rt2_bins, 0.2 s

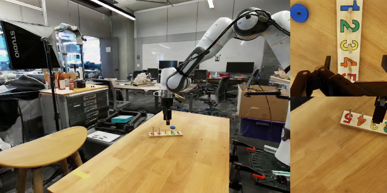R 609 -59 89, 0 0 -100, -56 83 0, 81. Camera 264 823 453, 48 -85 -20, -87 -49 0

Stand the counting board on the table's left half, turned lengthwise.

0 131 128 114 128 128 128 9
